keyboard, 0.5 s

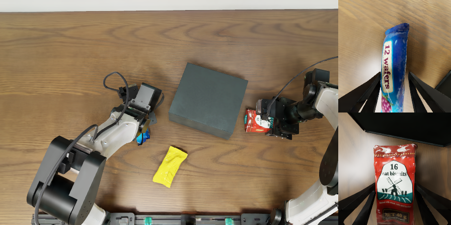R 295 870 275, -39 92 5, 14 1 99, 74. L -122 869 300, -14 91 39, 94 -1 35, 52. Camera 899, -2 94 34, 100 2 0

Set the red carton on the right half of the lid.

R> x26 L> x24
